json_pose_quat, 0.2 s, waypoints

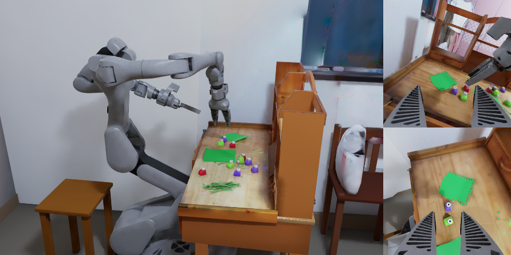R 496 158 117, 12 35 -93, 94 -33 -1, 60. L 361 253 148, 93 -2 -37, 11 -94 31, 119. Camera 518 -1770 795, -9 94 -34, 100 10 0
{"right": {"position": [0.496, 0.158, 0.117], "rotation": [0.110, -0.802, -0.568, -0.151], "gripper": 0.060}, "left": {"position": [0.361, 0.253, 0.148], "rotation": [0.100, 0.816, 0.135, 0.553], "gripper": 0.119}}

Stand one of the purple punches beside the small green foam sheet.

{"right": {"position": [0.497, 0.157, 0.120], "rotation": [0.109, -0.801, -0.569, -0.151]}}
